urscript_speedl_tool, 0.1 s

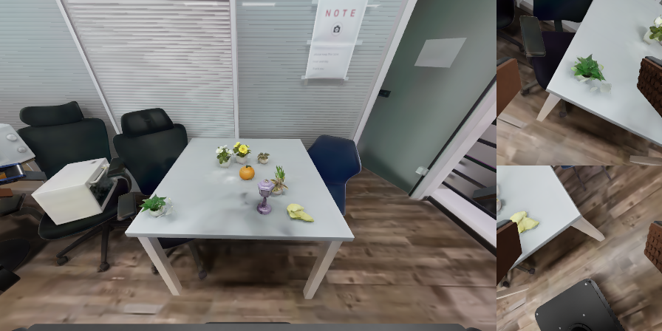R 506 260 235, 1 82 57, 79 34 -51, 75. L -531 263 311, -2 62 78, 88 -35 31, 75. Base. Camera 668, 0 55 83, 100 0 0

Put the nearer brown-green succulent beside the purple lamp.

speedl(in_tool([0.000, 0.000, 0.000, 0.00, 0.00, 0.00]), a=5) # right
rq_move(1) # right
speedl(in_tool([0.000, 0.000, 0.000, 0.00, 0.00, 0.00]), a=5) # left
rq_move(0) # left
set_base([0.045, -0.021, 0.01])
